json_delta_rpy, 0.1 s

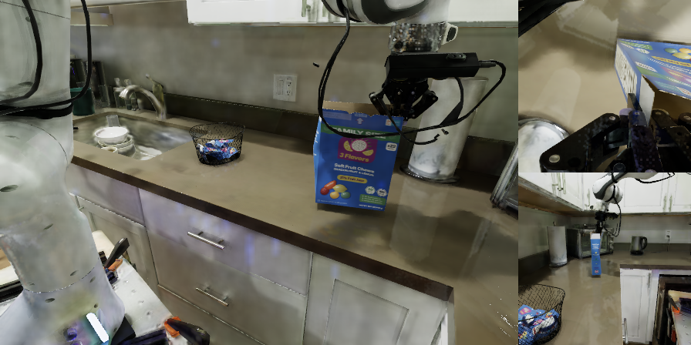R 615 -270 231, 17 5 -98, -58 81 -6, 3. Camera -25 -490 427, 63 63 -45, 71 -70 1

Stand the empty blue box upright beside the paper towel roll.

{"arm": {"position": {"x": 0.3, "y": -0.7, "z": -2.4}, "rotation": {"roll": 0.2, "pitch": -0.2, "yaw": -0.1}, "grip": 0.00}}
